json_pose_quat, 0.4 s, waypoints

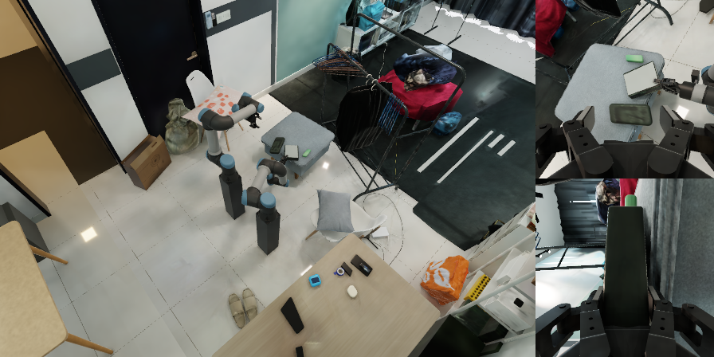R 633 191 405, 99 16 0, 0 1 -100, 42. L 443 365 870, 63 -29 -72, -74 -52 -43, 70. Camera -817 -1176 2728, 39 45 -80, 75 -66 0
{"right": {"position": [0.633, 0.191, 0.405], "rotation": [0.540, -0.535, 0.459, -0.459], "gripper": 0.042}, "left": {"position": [0.443, 0.365, 0.870], "rotation": [0.045, -0.788, 0.489, -0.372], "gripper": 0.070}}

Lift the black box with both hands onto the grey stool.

{"right": {"position": [0.633, 0.191, 0.404], "rotation": [0.539, -0.536, 0.460, -0.460], "gripper": 0.066}, "left": {"rotation": [0.049, -0.786, 0.493, -0.370]}}
